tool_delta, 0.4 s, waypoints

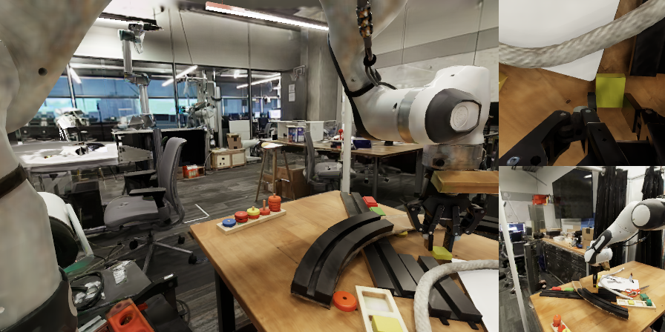R 386 277 467, 2 100 0, -98 2 21, 27. Camera 305, -1 21 98, 100 3 0

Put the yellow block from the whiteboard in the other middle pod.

R558539436498501501473
